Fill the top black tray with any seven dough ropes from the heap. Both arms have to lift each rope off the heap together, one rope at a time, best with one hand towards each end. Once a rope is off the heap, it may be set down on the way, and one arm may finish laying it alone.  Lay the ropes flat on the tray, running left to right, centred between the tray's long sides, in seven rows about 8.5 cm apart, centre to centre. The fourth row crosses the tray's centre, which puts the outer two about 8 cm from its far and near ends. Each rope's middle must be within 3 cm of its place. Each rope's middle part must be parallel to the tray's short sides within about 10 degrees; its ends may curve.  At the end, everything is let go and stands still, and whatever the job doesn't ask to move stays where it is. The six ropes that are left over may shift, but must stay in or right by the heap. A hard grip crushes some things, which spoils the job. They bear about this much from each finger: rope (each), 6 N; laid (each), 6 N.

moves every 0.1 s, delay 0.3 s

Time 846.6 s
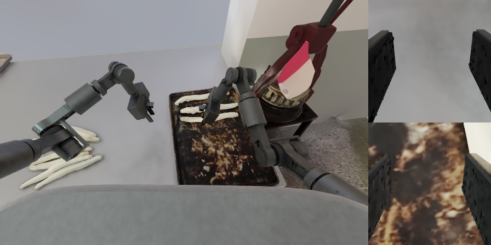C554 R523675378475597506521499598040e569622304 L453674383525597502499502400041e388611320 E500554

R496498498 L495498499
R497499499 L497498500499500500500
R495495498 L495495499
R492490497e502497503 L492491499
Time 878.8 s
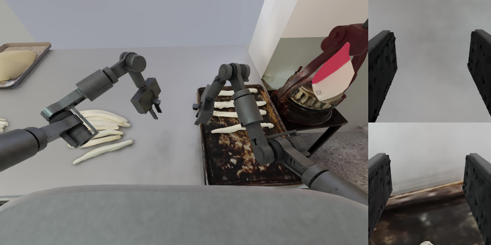C554 R515670375474596505518500598041e567619306 L463670384524597491466500406039e400600327 E500554

B501519517
B501519517
B501519517
B501519517
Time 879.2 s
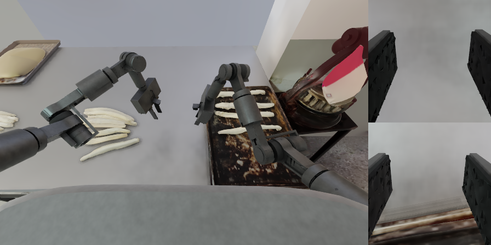C554 R515670375474596505518500598041e567619306 L463670384524597491466500406039e400600327 E500554

B500519517
B501518517
B501518517
B502518517
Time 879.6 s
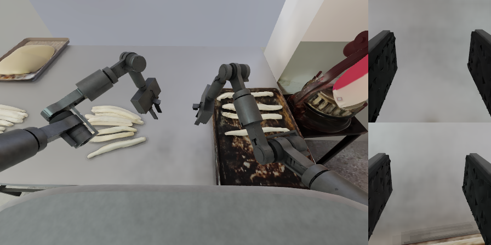C554 R515670375474596505518500598041e567619306 L463670384524597491466500406039e401600327 E500554

B502519517
B502519517
B502519517
B503519518
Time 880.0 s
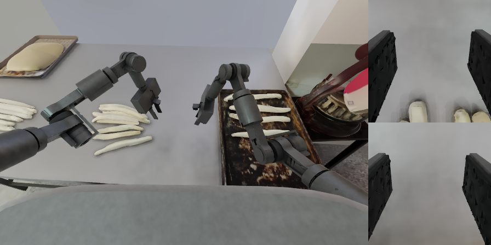C554 R515670375474596505518500598041e567619306 L463670384524597491466500406039e400600327 E500554

B503519517
B503519517
B503519517
B502518517
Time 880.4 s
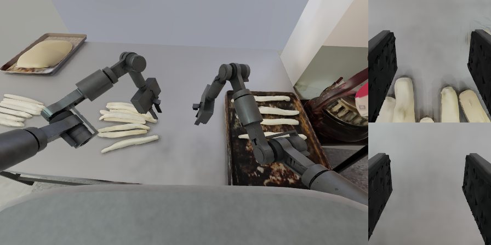C554 R515670375474596505518500598041e567619306 L463670384524597491466500406039e401600327 E500554

B502518518
B502518517
B503519517
B503519517
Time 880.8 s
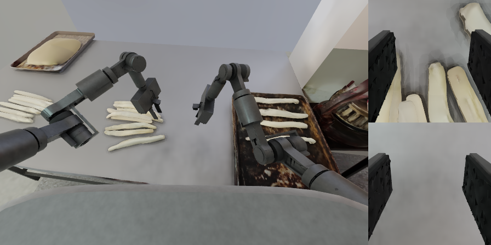C554 R515670375474596505518500598041e567619306 L463670384524597491466500406039e400600327 E500554

B504519517
B504519518
B504518517
B504518517
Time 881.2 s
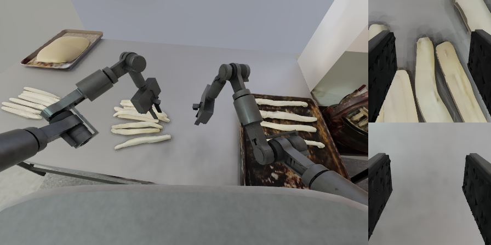C554 R515670375474596505518500598041e567619306 L463670384524597491466500406039e401600327 E500554

B504518517
B505518517
B505518518
B505518517
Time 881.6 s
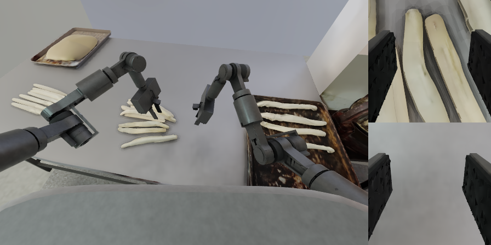C554 R515670375474596505518500598041e567619306 L463670384524597491466500406039e400600327 E500554

B505518517
B504519517
B504519517
B505519518
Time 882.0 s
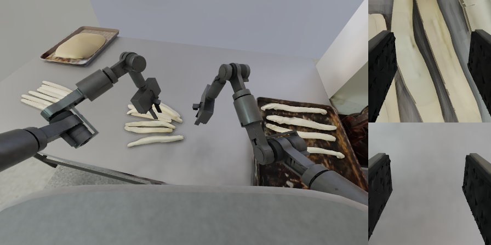C554 R515670375474596505518500598041e567619306 L463670384524597491466500406039e400600327 E500554

B505518517
B505518517
B506518517
B506518517
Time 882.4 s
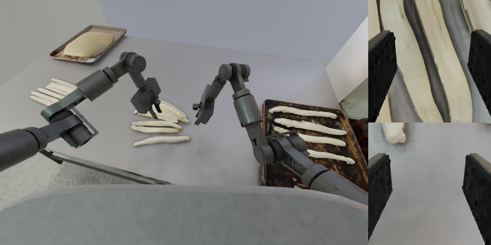C554 R515670375474596505518500598041e567619306 L463670384524597491466500406039e401600327 E500554

B506518518
B506518517
B506518517
B506517517
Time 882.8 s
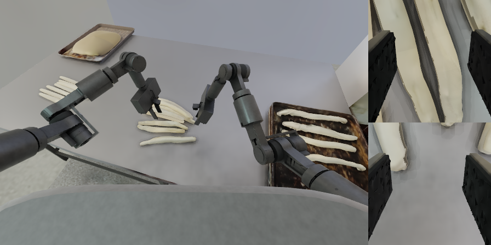C554 R515670375474596505518500598041e567619306 L463670384524597491466500406039e401600327 E500554

B507517517
B507517517
B507518517
B506518517
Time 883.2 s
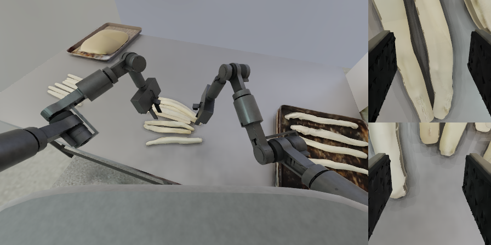C554 R515670375474596505518500598041e567619306 L463670384524597491466500406039e400600327 E500554

B505513513
B503509508
hold
hold
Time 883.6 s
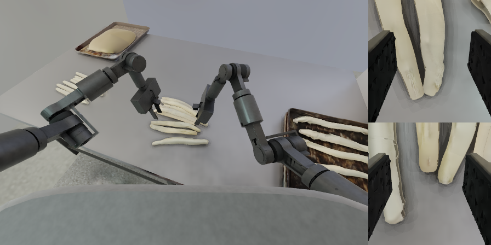C554 R515670375474596505518500598041e568619305 L463670384524597491466500406039e401600327 E500554

hold
hold
hold
hold
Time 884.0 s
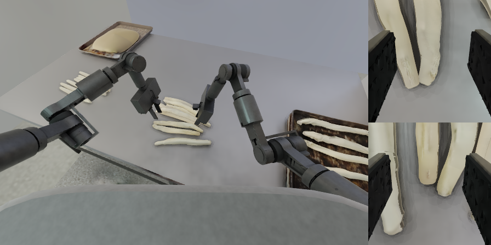C554 R515670375474596505518500598041e567619306 L463670384524597491466500406039e401600327 E500554

R497506500 L501506499
R495511501 L502512499
R495512501 L502514500
R495512500 L502514500
R494512500 L502513499
R494512500 L502513499
R495512500 L502514499501499500500
